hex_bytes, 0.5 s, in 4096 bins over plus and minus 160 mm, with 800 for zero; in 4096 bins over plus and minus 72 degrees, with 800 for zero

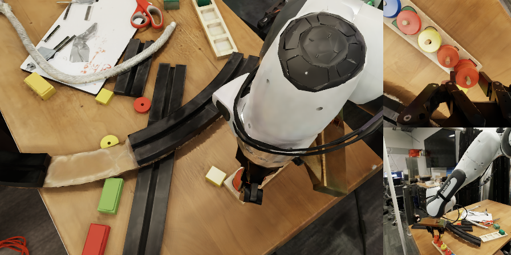R 101 540 177, 0 100 1, -17 1 -99, 38. Camera 596, 1 89 45, 100 -1 0

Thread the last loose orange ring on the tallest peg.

801804804800800800FFA
